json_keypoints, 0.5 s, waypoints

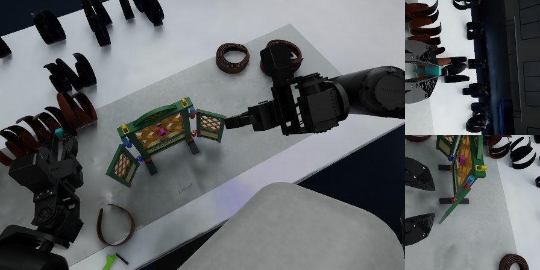R 380 -179 288, 47 27 -84, 2 -96 -29, 38. L 542 245 289, 95 -7 -31, -9 -99 -6, 16. Camera 165 21 872, 34 -17 -93, -44 -90 0
{"right": {"points": [324.5, -210.5, 389.4, 379.8, -150.7, 296.6, 381.0, -206.3, 279.6]}, "left": {"points": [428.6, 253.7, 326.3, 540.7, 227.8, 287.9, 544.0, 263.1, 290.0]}}

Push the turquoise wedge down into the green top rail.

{"right": {"points": [324.5, -210.6, 389.3, 379.8, -150.6, 296.6, 380.9, -206.4, 279.6]}, "left": {"points": [368.8, 179.5, 336.6, 488.5, 166.5, 335.1, 489.0, 186.4, 335.7]}}
